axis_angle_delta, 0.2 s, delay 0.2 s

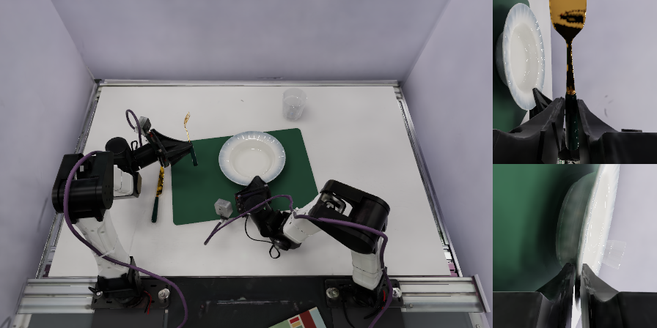R 317 -26 46, 86 34 -38, 37 10 92, 4. L 384 174 140, 55 -83 -2, 2 -1 100, 11. Camera -166 6 953, 51 0 -86, 0 -100 0

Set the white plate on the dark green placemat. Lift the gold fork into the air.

right position: -0.1 2.4 1.1; rotation: 0.72 -0.28 0.64 8.6; gripper: 0.0
left position: -0.5 -0.6 0.2; rotation: -0.32 -0.35 -0.88 1.9; gripper: 0.0
